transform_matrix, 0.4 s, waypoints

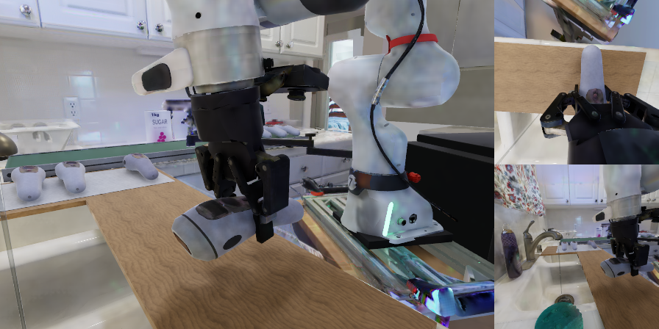R 344 261 84, -16 -8 -98, -50 87 1, 61. Camera 400 591 237, -16 -96 -22, -99 17 0
matrix: -0.853 -0.497 -0.158 0.344 -0.491 0.867 -0.079 0.261 0.177 0.010 -0.984 0.084; gripper: 0.061

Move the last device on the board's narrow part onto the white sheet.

matrix: -0.852 -0.503 -0.145 0.346 -0.495 0.864 -0.091 0.259 0.170 -0.006 -0.985 0.089; gripper: 0.022
